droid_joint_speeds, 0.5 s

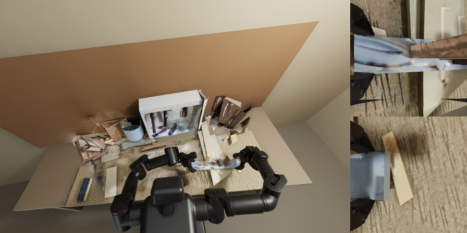R joints -41 -96 63 -81 165 16 -66, 319 -573 62, 0 24 -97, -100 3 0, 79. L joints -62 5 -71 -101 38 77 -25, 329 -217 63, -2 -51 -86, -100 3 0, 67. Camera -57 -53 1244, 63 -3 -77, -8 -100 -3

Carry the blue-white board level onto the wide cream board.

[-0.01, -0.01, -0.01, -0.02, 0.01, -0.02, -0.01, 0.00, 0.00, 0.02, 0.00, -0.02, 0.00, -0.01, 0.01, 0.00]
